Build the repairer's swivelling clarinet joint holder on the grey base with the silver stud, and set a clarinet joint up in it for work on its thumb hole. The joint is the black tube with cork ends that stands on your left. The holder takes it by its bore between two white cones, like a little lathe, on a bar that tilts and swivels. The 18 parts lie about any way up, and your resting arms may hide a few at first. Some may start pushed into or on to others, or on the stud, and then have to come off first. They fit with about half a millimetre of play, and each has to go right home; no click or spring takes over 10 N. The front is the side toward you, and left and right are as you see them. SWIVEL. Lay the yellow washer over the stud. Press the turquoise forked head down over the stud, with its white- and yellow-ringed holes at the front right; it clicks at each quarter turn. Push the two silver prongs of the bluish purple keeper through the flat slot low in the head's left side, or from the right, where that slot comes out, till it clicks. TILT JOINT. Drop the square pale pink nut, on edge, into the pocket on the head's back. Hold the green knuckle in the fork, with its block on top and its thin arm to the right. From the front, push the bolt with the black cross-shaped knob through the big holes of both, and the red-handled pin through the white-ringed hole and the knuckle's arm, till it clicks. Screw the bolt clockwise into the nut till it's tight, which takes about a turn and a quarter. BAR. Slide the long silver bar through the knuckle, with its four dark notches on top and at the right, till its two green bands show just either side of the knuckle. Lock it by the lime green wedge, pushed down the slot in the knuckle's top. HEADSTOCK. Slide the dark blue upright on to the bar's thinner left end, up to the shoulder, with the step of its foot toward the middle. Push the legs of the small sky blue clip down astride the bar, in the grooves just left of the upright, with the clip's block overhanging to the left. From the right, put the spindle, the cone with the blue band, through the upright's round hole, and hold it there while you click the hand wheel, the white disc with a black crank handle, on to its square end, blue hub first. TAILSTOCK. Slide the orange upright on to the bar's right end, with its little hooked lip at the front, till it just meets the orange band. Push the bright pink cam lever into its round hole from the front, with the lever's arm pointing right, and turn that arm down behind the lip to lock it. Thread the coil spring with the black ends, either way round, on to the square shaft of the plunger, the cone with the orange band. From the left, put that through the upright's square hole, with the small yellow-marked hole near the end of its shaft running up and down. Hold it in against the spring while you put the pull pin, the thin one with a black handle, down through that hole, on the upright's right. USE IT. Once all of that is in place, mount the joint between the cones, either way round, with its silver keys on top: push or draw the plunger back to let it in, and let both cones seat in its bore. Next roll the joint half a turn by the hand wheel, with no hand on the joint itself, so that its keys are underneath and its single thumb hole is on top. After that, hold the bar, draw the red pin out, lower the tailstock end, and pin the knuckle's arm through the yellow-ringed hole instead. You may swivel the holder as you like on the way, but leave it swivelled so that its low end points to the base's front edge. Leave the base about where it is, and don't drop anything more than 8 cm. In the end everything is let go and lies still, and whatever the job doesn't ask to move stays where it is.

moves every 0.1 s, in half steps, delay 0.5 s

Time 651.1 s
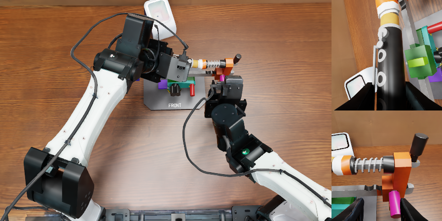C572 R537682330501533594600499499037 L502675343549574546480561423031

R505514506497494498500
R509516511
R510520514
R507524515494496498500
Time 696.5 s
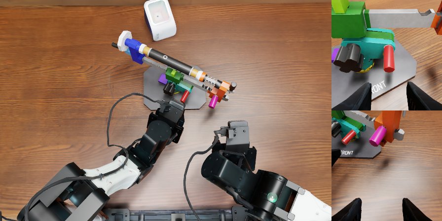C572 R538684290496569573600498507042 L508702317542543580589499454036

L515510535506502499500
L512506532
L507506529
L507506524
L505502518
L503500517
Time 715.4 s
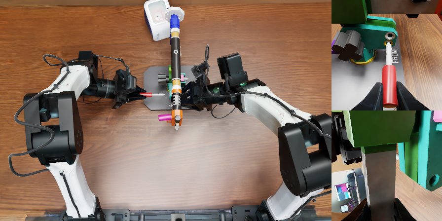C572 R505697321409541496541591500023 L483707329591541501502500400014

R501504498507500500490 L499506502
R499508497510500500490 L499508502
R501512496514500500490 L500510500
R502514494518500498490 L503508499
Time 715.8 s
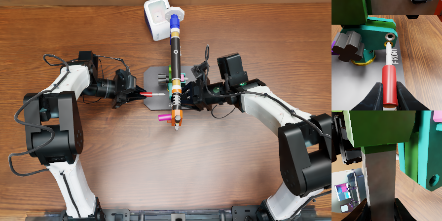C572 R505697321409541496541591500023 L483707329592540501502500400014

R502516494519500496490 L504510501
R502516494519502496490 L503510499
R500516493521502497490 L503512499
R502516494522500496490 L504514498
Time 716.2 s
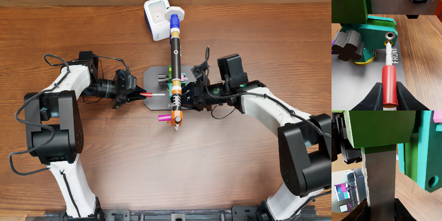C572 R505698321409541497540591503023 L483707329592540501501499400014

R502516494521500495490 L504514498
R501516496519502496490 L502514497
R501516496518502495490 L502514497
R501512496515502496490 L503514495
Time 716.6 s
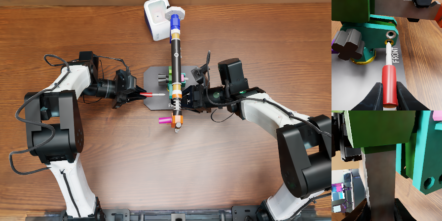C572 R505700320408539501539591511023 L483708329592540501501500400014

R501510496512502496490 L502510497
R502506497507500497490 L503508495
R501504498 L502508494
L502508494
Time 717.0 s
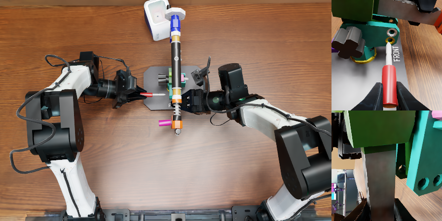C572 R505702319408539505539590521023 L483709330592540501501500400014

L502508494
L503508492
L501508491
L500506493
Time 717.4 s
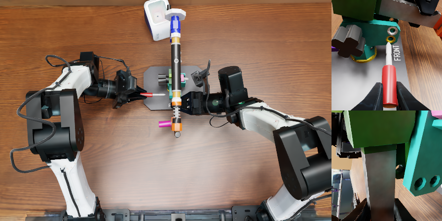C572 R505703319408540507540588525023 L483709330592540501501501400014

hold
hold
hold
R499500497503500499490 L501498498499498497490
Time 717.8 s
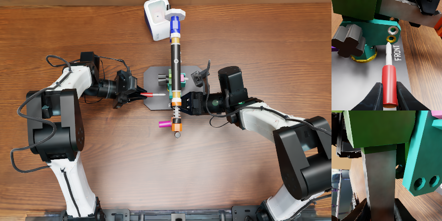C572 R505704319409540507540588526024 L483710330592540501501501400014

R501502498 L505496496501498496490
L507494497
L507490500
L509488501
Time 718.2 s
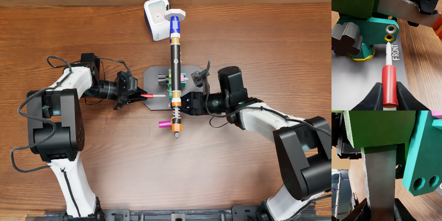C572 R505704319409540507541588526024 L483710329592540501501499400014

L508488503
L508486503
L509486504
L508486503
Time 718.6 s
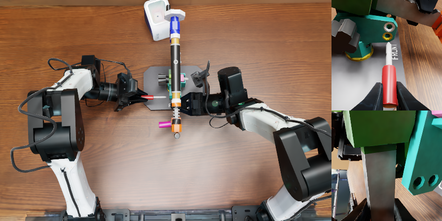C572 R505704319409541508542587527024 L484711328592539501502498400014

L508484503
L508482503
L509482504
L512480503
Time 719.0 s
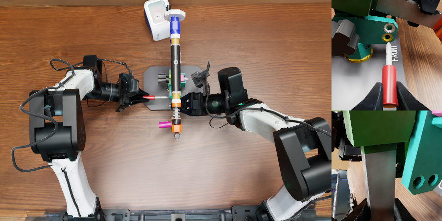C572 R505704319409541508542587527024 L485712328592539501502498400014

L514478505
L518478502
L521476502
L522474500506502499490
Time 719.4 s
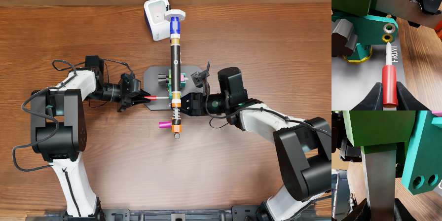C572 R505704319409541508542587527024 L486712328592539501502497400014

L519470501506502499490
L509468504507500497490
L502466508508500498490
L500466507510500500490
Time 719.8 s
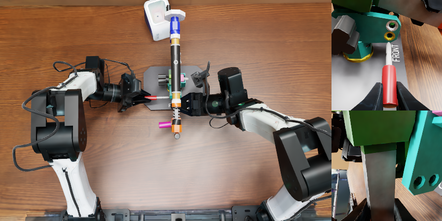C572 R505704319409541508542587527024 L486713329592539502504497400014

L499466509510500500490
L499470509510500500490
L500472507509500497490
L502474508508500496490
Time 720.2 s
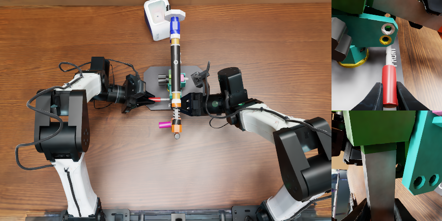C572 R505704319409541508541587527024 L489714328592539500502495400014

L501476506505500493490
L501476506506500492490
L503478507506500492490
L503478507504500491490
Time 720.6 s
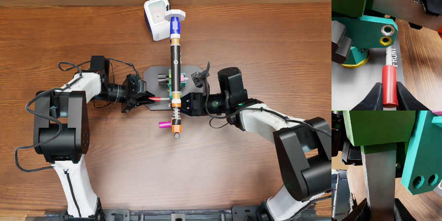C572 R505704319409541508542587527024 L489713328591541501502497400014

L503480507503500492490
L503480507503500492490
L502482508505500493490
L502482508505500493490
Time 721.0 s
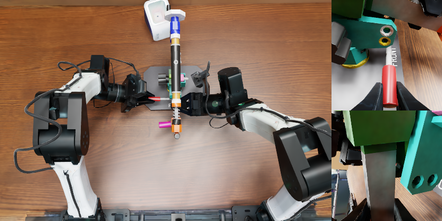C572 R505704319409541508542587527024 L489713328591542501502497400014

L498492506502498497490
L496502502499498502490
L488502504
L479502503
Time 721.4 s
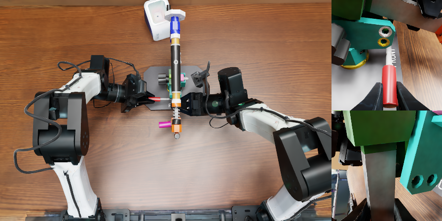C572 R505704319409541508542587527024 L489713327591542500502497400014

L471502504
L466504511505498503490
L471508514507498505490
L474520516508498510490
L477526516505500513490
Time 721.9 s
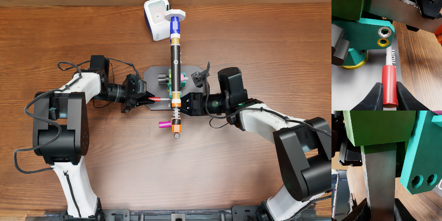C572 R505704319409541508542587527024 L489712327591541500502496400014

L479522517504498512490
L480518518505498511490
L488534507499500516490
L496558492491504520490
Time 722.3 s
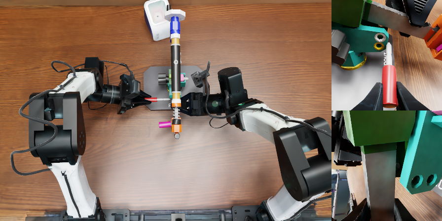C572 R505704319409541508542587527024 L486709326593536500502496400014

L496572488487504525490
L495578487488504528490
L493584485487504530490
L494584484484504530490
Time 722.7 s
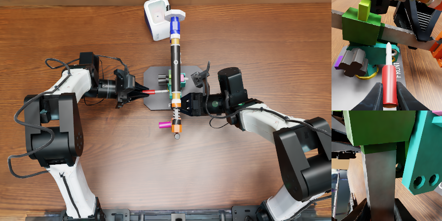C572 R505704319409541508541587527024 L485702330596529505504503400014

L494586484486504531490
L493586485486504531490
L493586485486504531490
L491582484487504530490
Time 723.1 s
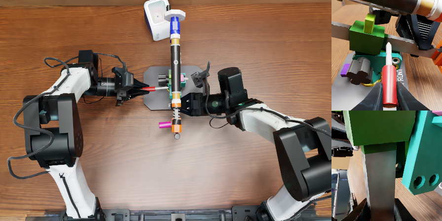C572 R505704319409541508541587527024 L485700331597525505504505400014

L491570489489502526490
L492550490493502524490
L494536491495502518490
L494528491495502514490
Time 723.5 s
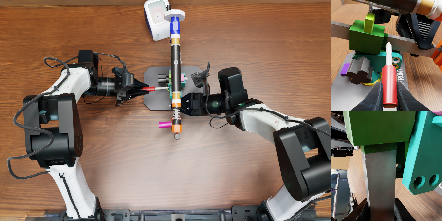C572 R505704319409541508541587527024 L485700331596526505504505400014

L495520494496500509490
L496512495497500505490
L498504496
L501502496
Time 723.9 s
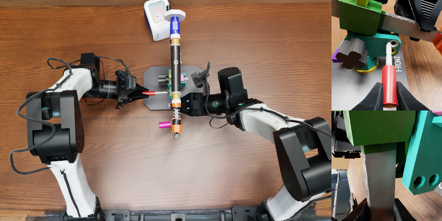C572 R505704319409541508541587527024 L485707330594533503503502400014

hold
hold
hold
hold
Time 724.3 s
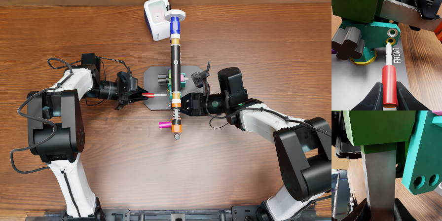C572 R505704319409541508541587527024 L484710329592538503502501400014

hold
hold
hold
L503498499501500503490
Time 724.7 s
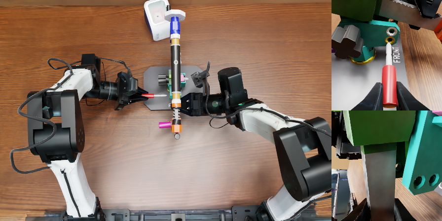C572 R505704319409541508541587527024 L484710329592539502502500400014

L504496498499498504490
L506496499
L506492502
L504488508507500505490
L502486508507500505490
L499484509509500504490
L499484509509500504490
L499484509509500504490
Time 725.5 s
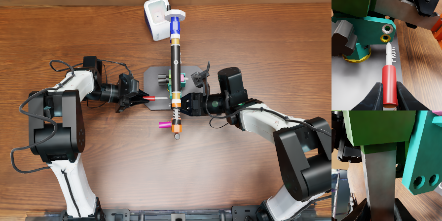C572 R505704319409541508541587527024 L485711327592539501503496400014

L499484509509500504490
L499484509508500503490
L500486507506500502490
L499490504
L499494504
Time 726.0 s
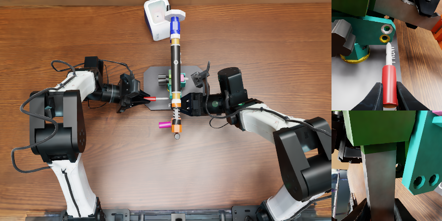C572 R505704319409541508541587527024 L485712327592539501503496400014

L499496504
L501498503
hold
L501498503
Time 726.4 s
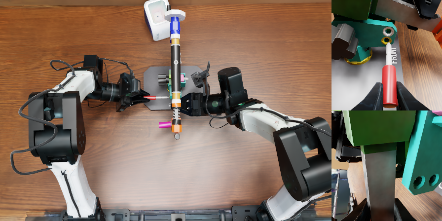C572 R505704319409541508541587527024 L485710328592540502503498400014

L501496503
L501498503
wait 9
L499496504502500501490
L499496504501498503490
L501496503
hold
L502502497
L505506496
L505506496
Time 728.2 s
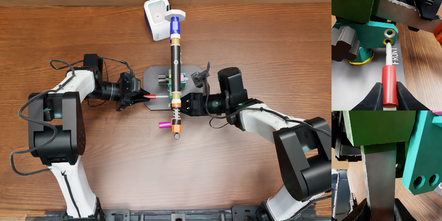C572 R505704319409541508541587527024 L485710329592540502503499400014

L505506493
L507504493
L508504491
L510504490
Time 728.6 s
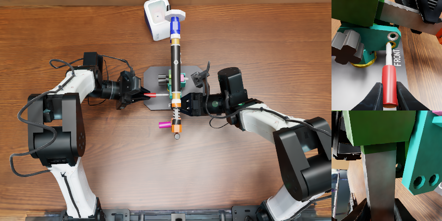C572 R505704319409541508541587527024 L486709330591541503504500400014

L509504487
L509504487494502498490
L510506485494502498490
L509504487494502498490
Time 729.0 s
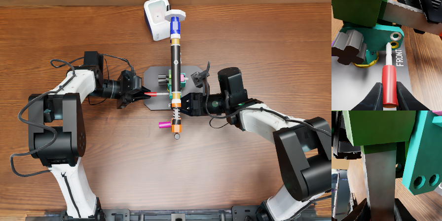C572 R505704319409541508541587527024 L486709330591541504504501400014

L509504487
L509504487
L509506487
L507504486
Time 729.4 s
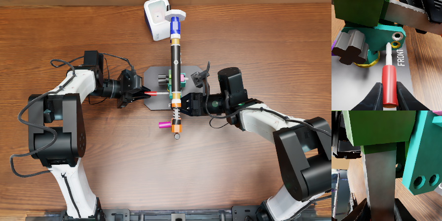C572 R505704319409541508541587527024 L486709331591542505505501400014

L505504486
L505504486
L505504489
L505502489
L505502489
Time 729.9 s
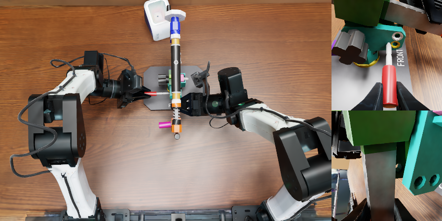C572 R505704319409541508541587527024 L486709330591542504505500400014

L505502489
L505502489
L497500498
L494498498
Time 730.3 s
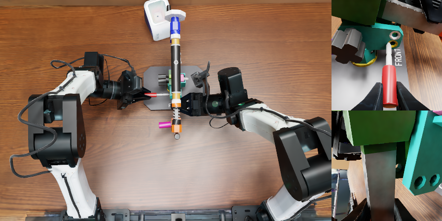C572 R505704319409541508541587527024 L486709330591542504505499400014

L494498498
L494498498
L494498498
L494498498
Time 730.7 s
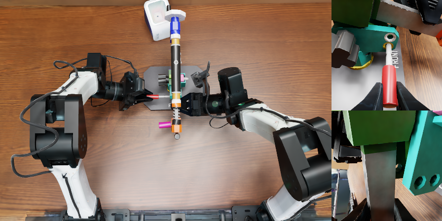C572 R505704319409541508541587527024 L488710328591542502503499400014

L494498498
L496498499
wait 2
L503498499
L506498502
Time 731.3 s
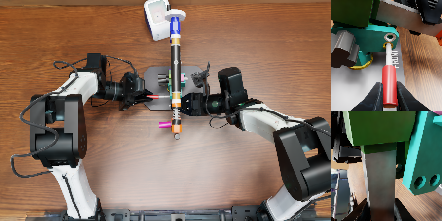C572 R505704319409541508541587527024 L488710328591542503503499400014

L509498501
L511498502
R498500499 L512498503
L516498501
L519498501
L523496501
L525496503
L526496501
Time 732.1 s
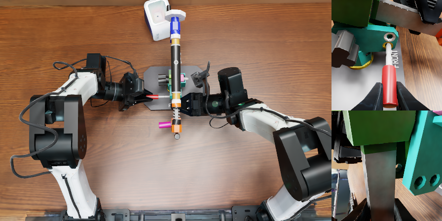C572 R505704319409541508541587527024 L488710328591542503504500400014

R498498499 L526496501
L527494499
L524494500
L524494500
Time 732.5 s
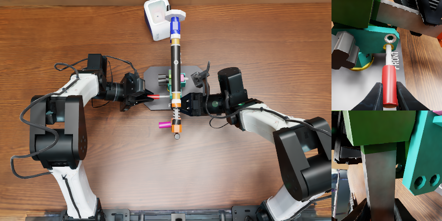C572 R505704319409541508541587527024 L489710328591542504504500400014

L529494500
L533494501
R498498499 L536492500
R497498498502498501490 L531492497498504496490
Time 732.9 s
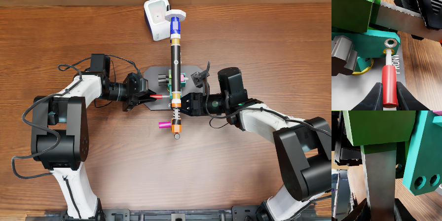C572 R505704319409541508541587527024 L490710328591542504505499400014

R496498495 L531490497498504496490
R495498494 L531488497498504496490
R493496493502496501490 L531486494497506493490
R491496492 L533484491497506493490
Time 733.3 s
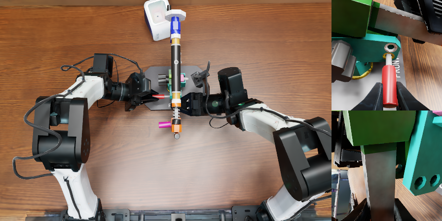C572 R505704319409541508541587527024 L493710329591542504505500400014

R490494490502494504490 L533482491498508492490
R491494489502494504490 L536482490498508492490
R489494488502494504490 L537480489500510490490
R489494488502494504490 L537480489500510490490
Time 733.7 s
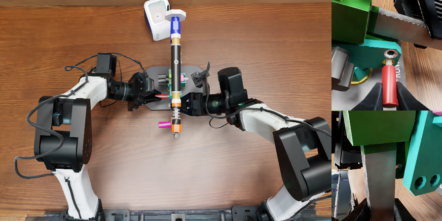C572 R505704319409540508541587526024 L495710329591542504504500400014

R489494488502492504490 L537480489500508490490
R489494488502492504490 L537480489500508490490
R489494488502492504490 L537480489500510490490
R489494488502492504490 L535480488498510492490
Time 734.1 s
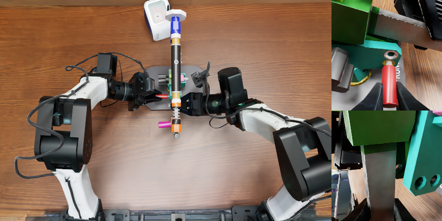C572 R505704319409540508541587526024 L495710329591542504504499400014

R489492488502492504490 L534480489500510490490
R489492488502492504490 L536480490500510490490
R489492488502492504490 L534480492500510490490
R489492488502492504490 L534480492501510491490
